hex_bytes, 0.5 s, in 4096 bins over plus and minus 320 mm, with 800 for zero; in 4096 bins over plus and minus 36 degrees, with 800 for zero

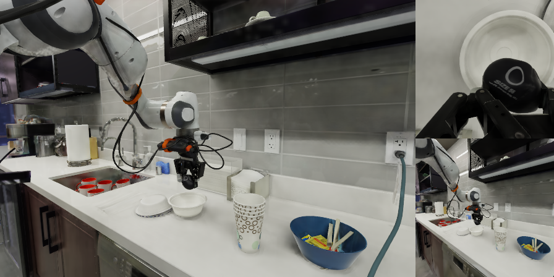R -72 254 764, 2 100 3, -81 0 58, 52. Camera 372, 0 10 99, 100 1 0

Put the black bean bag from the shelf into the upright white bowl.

80E8279768018077FEDE5
